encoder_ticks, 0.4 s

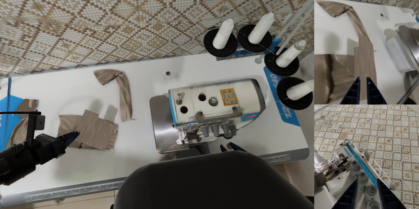R joints 33 -30 7 -82 11 -84 -124, 192 -231 186, 74 56 37, 2 -57 82, 31. L joints 88 119 41 -119 47 -25 34, 313 256 156, 49 -63 -61, -39 -78 49, 9. Camera 137 4 846, 33 -5 -94, -15 -99 0
2423,1709,2123,1115,2169,1090,641,31,3054,3402,2511,699,2580,1758,2431,9

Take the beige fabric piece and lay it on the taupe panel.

2423,1709,2123,1115,2169,1090,641,32,3234,3518,2538,878,2743,1593,2534,0
